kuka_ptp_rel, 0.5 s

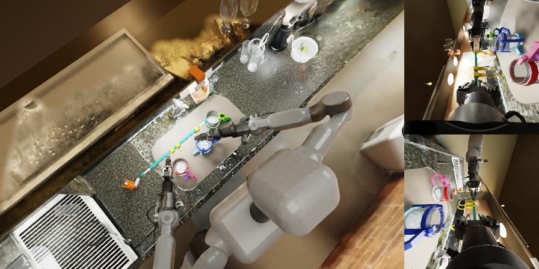R joints 5 12 -80 121 -35 9 32, 387 -32 208, 44 90 1, 0 -1 100, 31. L joints -83 29 154 -134 50 4 -11, 401 123 211, 79 -61 -1, 0 1 -100, 12. Camera 132 133 1272, 23 -18 -96, -62 -79 0

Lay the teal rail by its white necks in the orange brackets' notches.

R: PTP_REL {A1 0.12, A2 4.44, A3 0.76, A4 -0.60, A5 1.97, A6 -2.96, A7 -1.96}
R: GRIP(31.8)
L: GRIP(0.0)
